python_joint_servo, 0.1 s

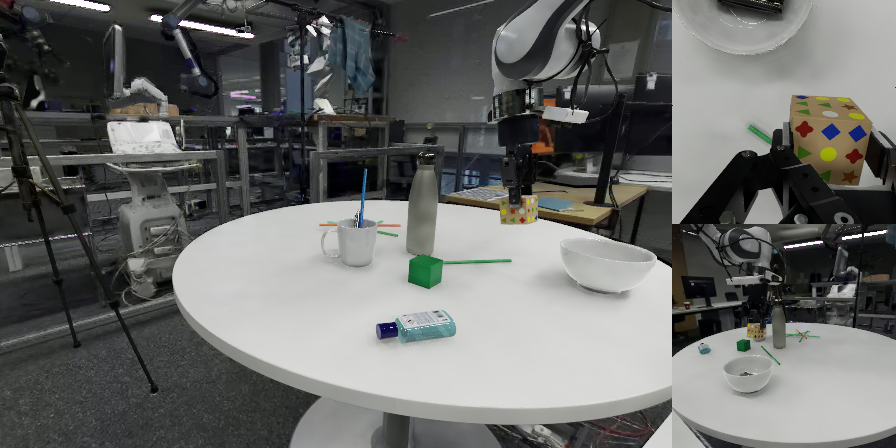R joints -18 6 9 -129 -3 125 -16, 480 -85 163, -18 -3 -98, -17 98 1, 54. Camera 80 622 305, 81 -52 -26, -54 -84 1
arm.servo_j([-0.310, 0.102, 0.157, -2.253, -0.058, 2.181, -0.287])
arm.gripper.move(0.054)

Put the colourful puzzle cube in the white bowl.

arm.servo_j([-0.344, 0.030, 0.121, -2.330, -0.066, 2.152, -0.300])
arm.gripper.move(0.014)
